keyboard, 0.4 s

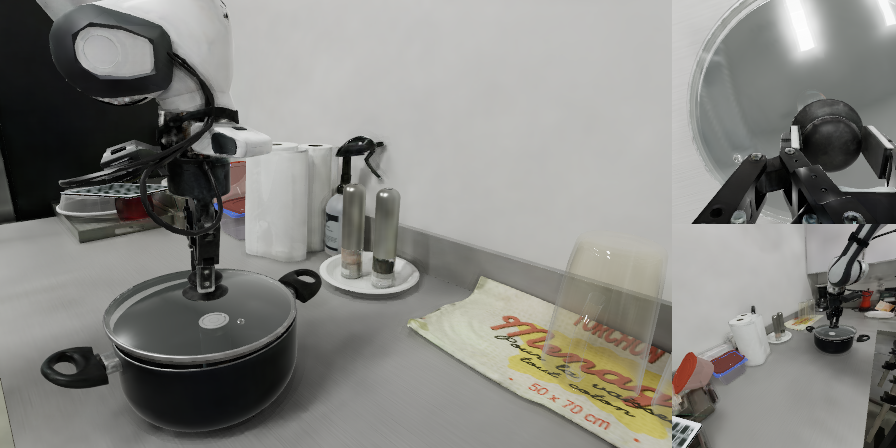R -174 232 483, -5 100 -3, -43 0 90, 46. Camera 397, 1 30 95, 100 -2 0

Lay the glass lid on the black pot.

> d4 f3 w2 e7 x40
